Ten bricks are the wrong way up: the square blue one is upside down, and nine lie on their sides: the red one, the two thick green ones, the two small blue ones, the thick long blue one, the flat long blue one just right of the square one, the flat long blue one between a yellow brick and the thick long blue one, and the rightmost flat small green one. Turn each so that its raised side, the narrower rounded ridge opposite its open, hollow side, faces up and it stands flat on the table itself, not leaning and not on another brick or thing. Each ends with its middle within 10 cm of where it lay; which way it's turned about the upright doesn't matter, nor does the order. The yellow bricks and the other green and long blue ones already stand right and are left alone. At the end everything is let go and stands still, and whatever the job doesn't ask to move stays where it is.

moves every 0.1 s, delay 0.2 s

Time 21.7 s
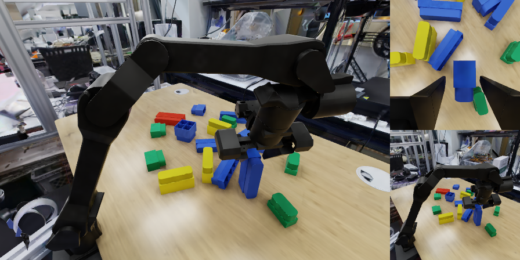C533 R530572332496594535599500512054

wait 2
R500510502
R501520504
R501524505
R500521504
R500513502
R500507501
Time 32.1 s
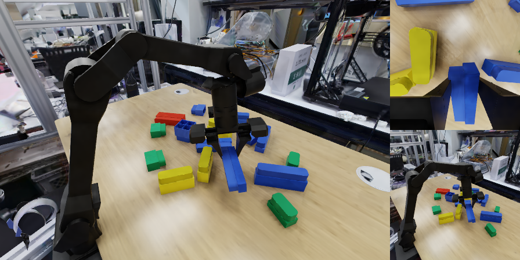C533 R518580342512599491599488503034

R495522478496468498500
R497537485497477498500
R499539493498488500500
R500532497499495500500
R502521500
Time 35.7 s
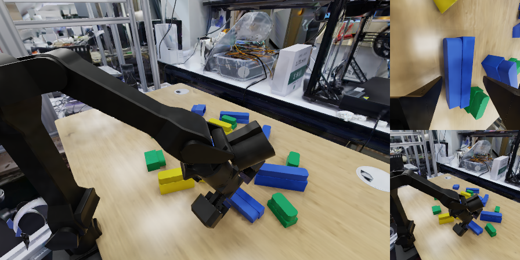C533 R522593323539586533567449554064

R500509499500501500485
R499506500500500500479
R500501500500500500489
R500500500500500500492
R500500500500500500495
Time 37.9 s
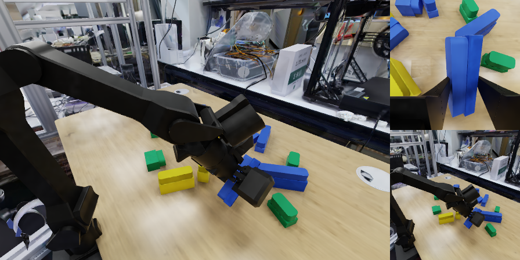C533 R523584326549582530556496417038

R500499503525536509500
R500501503527536509500
R499503503530538510500
R500504503530538510500
R500506503530536509500
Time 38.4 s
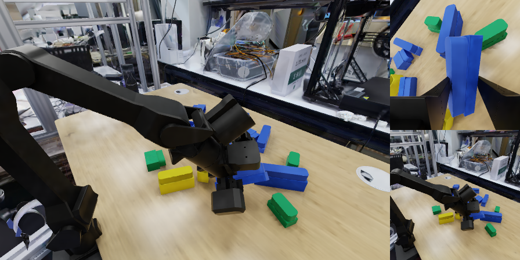C533 R523584328555578529490541410038

R501508503527532508500
R500511503526528507500
R500518502519520505500
R499525501514515504500
R499521500507507502500
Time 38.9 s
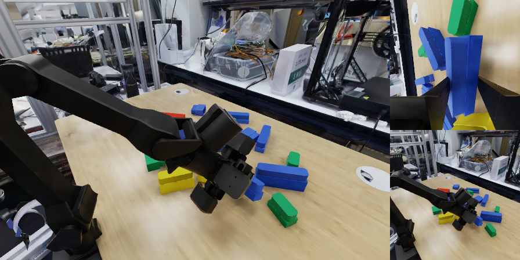C533 R523587330562573530441568457038

R500514500502502501500
R500507500
R500503500
hold
hold
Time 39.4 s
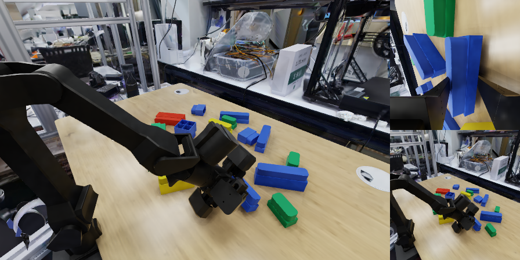C533 R523595330563572530435570469038

hold
R498502499500500500514
R497503499500500500508
R495503498
R492502496
R491497495500500500510
R491494496500500500507
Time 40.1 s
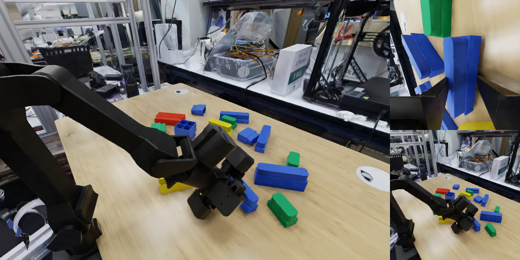C533 R522595329563572530435570469044

R494496497
R497500499
hold
hold
hold
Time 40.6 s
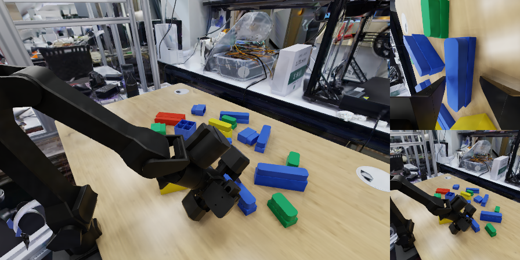C533 R519594327563572530436570468053

R497492499
R495484499
R487469506505502502500
R479457514509503504500
R471463534516506510500
R467476549521508514500
R467489559524510518507
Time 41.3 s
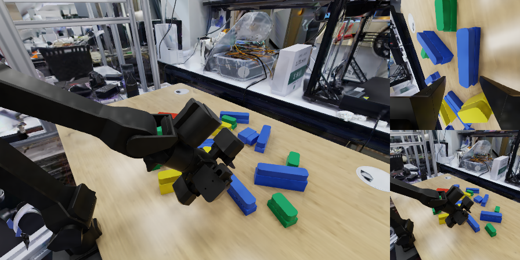C533 R513581332561572534432569476053

R469495561524511520507
R471500562522511521516
R471503563520511522510
R473505563518511523516
R474507561517511524508
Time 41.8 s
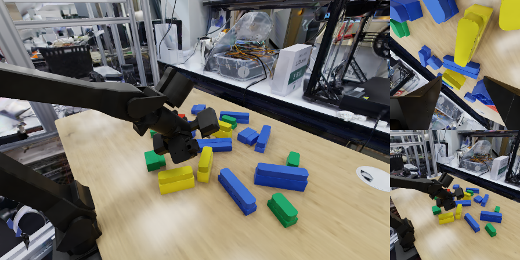C533 R499576358547573549413549510066

R477509558514510523505
R478510556512509523500
R486509539508506516500
R493507524504504509500
R498504510501502503500
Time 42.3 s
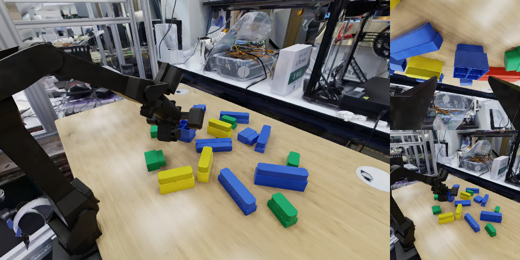C533 R485581389528574561407505536081

R499501503
hold
hold
hold
hold
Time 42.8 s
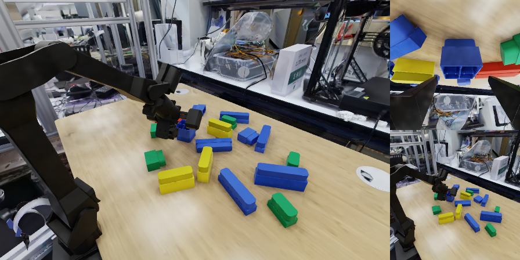C533 R484582393526574562408500539081

R503511502
R504519506500501501500
R504521507
R503517506
R502512504
R501507502
R501504502500500500473
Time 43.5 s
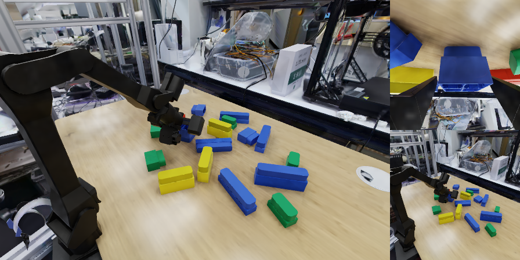C533 R485590396526575561408499540081

R500502502500500500473
R500501501500500500487
R499501500500500500495
R499501500500500500495
R500501500500500500495
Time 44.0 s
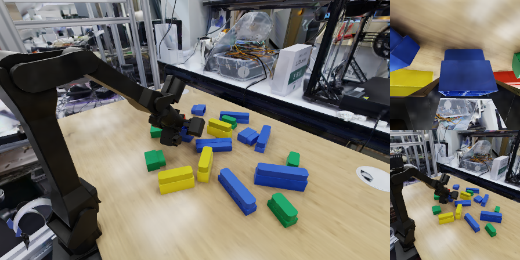C533 R486591396526574561408499540060

R500501500499500500505
hold
R499493500499499498500
R499485499499497497500
R497481496494488487500
R495482493490479478500
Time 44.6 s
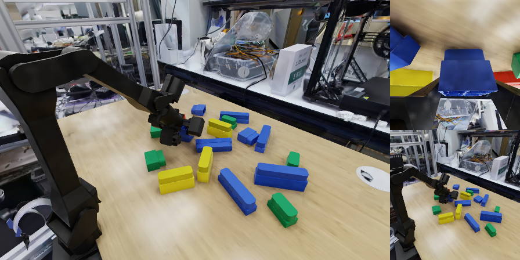C533 R485590396527575561408501539060

R493488492486473471500
R493491491485471470500
R493495490484471470500
R493496490484471470500
R493498491484471470500
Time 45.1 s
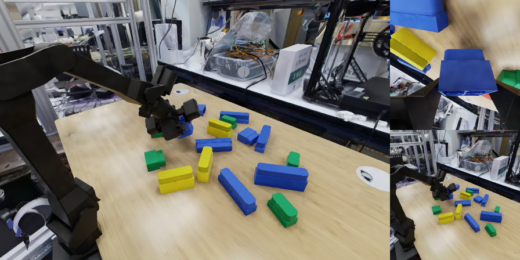C533 R483584393532575559409542496060

R493499490483471470500
R493499490482471470500
R493499491482472470500
R493500491481472470500
R493501491481472471500
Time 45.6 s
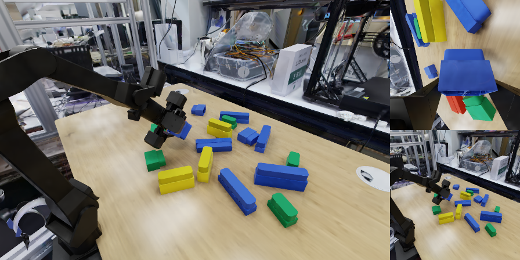C533 R479583388538573557456568441060

R493502490480471471500
R493503490480471470500
R493503491479472470500
R493505491479473471500
R493506492481475474500
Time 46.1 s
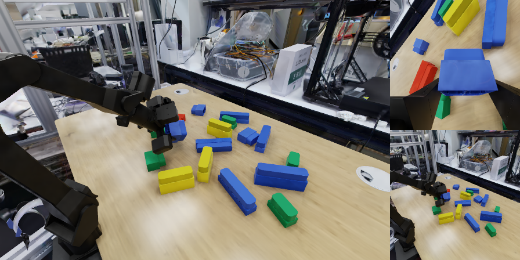C533 R476584383545570555527548416060

R494509492482477476500
R495512493485482481500
R496515495488486485500
R498513498494493492500
R500512499498498497500
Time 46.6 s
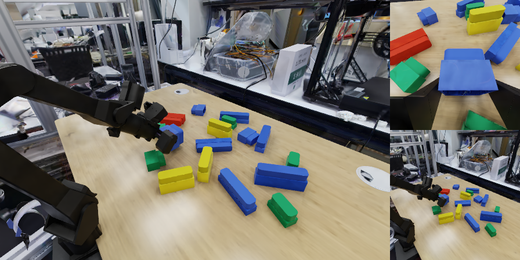C533 R473588379550568554569507428060

R500506500
hold
hold
hold
R501499500500500500517
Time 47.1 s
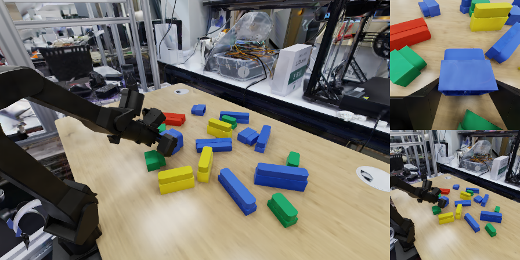C533 R472592379551567554573498432060

R501498500500500500517
R500491500500500500510
R499484500
R500475501495499503500
R500470501490498506500
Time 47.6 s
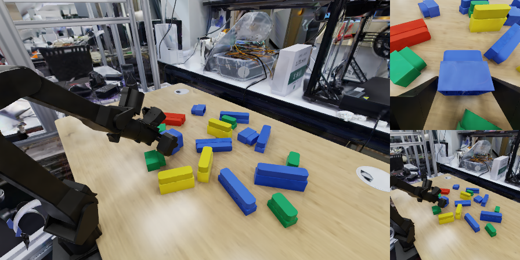C533 R473590379551567553573498432076

R502474501482498513500
R503483502476498519500
R502492502472499524500
R502498501471500526500
R502502501474502527506
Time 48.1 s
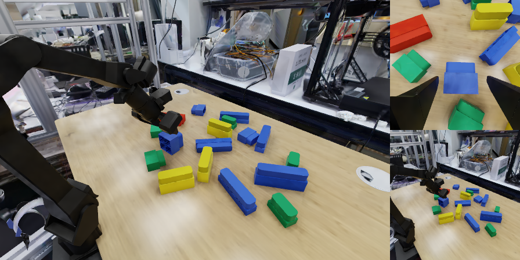C533 R473579380534588532576495435076

R502502502477503526506
R500503501483503519500
R500502501490502512500
R500501500496501505500
hold
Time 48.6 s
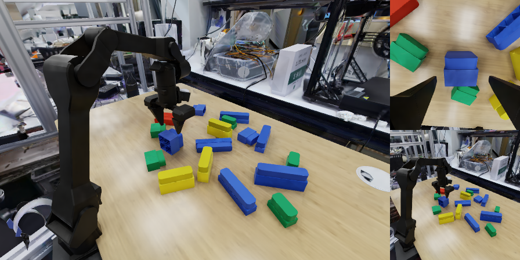C533 R474580380496600494574499433082

hold
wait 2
R500510501
R500520501
R499523500
R500520499
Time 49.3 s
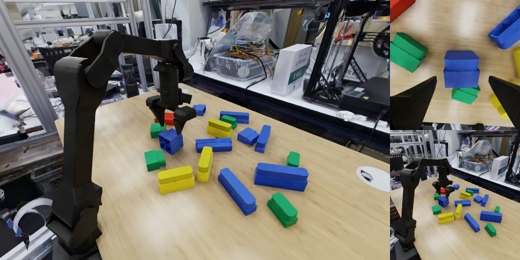C533 R474582380493599492574500432082

R499513499
R500507500
R500503500500500501472
R500502499500500501472
R499501500500500500486
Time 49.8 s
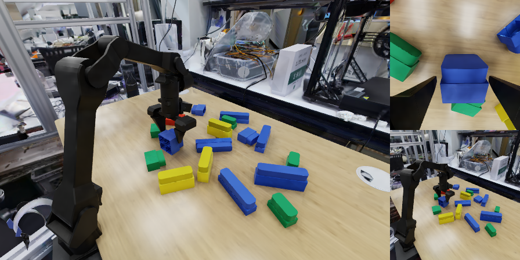C533 R474589380493599491574500432076

R500501499499500500495
R500501500499500500495
R500500500500500500495
R499501500500500500505
hold
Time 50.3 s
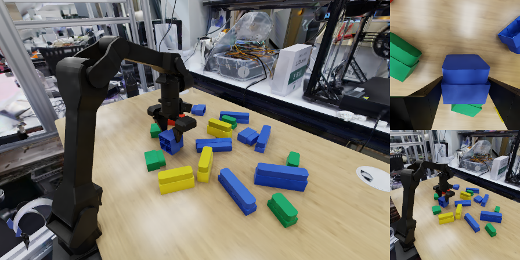C533 R474590380492599491574500433060

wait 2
R501494501502500499500
R502486501504499497500
R507484507514497488500
R513484514525496479500
R515489517530496475500
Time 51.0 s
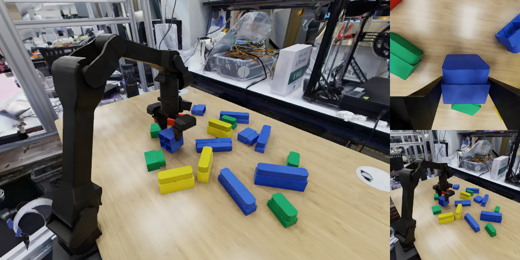C533 R474587380496600496574500433060

R515492518530496474500
R515496516529497475500
R514495516528499476500
R513497514525500479500
R512498514524500481500
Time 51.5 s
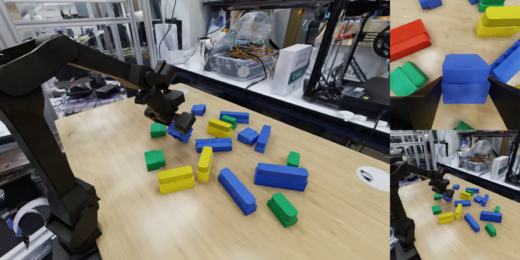C533 R481585388534584543579500438060

R510502511520501484500
R509502509518501486500
R506505508513501490500
R505507506510501493500
R503507504506500496500
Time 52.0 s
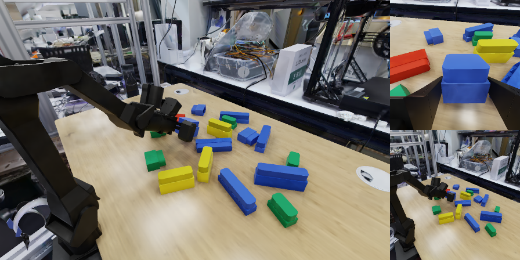C533 R486586393553554565578499437060

R502508502
R497511497501500500514
R492516492
R493513493500500500495
R498501499501500499484
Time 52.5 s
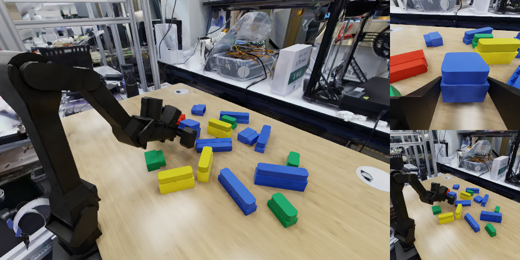C533 R487592394556544570578500437070

R501497501
R500498501
R500497502
R500498501
R500498501
